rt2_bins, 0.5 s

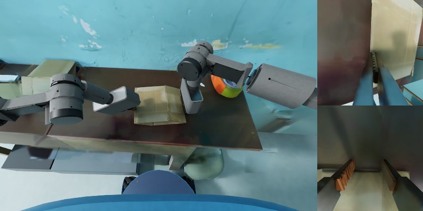R 476 -127 15, -1 -2 -100, -99 -10 1, 44. L 454 105 51, 31 -37 -88, 10 -90 42, 0. Base. Head 0 57. Camera 149 0 545, 54 0 -84, 0 -100 0

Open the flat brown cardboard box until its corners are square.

0 128 127 128 128 128 128 93 132 120 138 187 119 131 255 128 128 128 128 128
